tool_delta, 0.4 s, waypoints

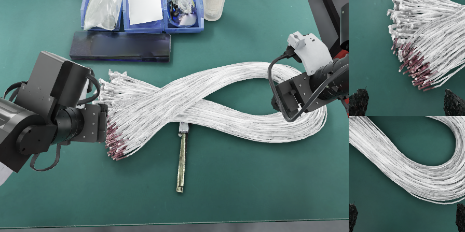R 251 492 311, -15 93 34, 89 -2 45, 94. L -172 512 264, 2 86 51, 100 1 -6, 71. Camera 712, 1 88 47, 100 -1 0

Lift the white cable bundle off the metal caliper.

R513479555513497467500 L483576550500509499490
